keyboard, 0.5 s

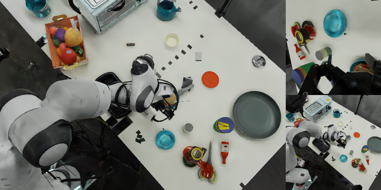R 104 1083 161, 34 87 -36, -65 49 58, 82. Camera 1179, 0 97 23, 100 0 0

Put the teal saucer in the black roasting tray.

> a16 f13 s37 k7 e2 l8
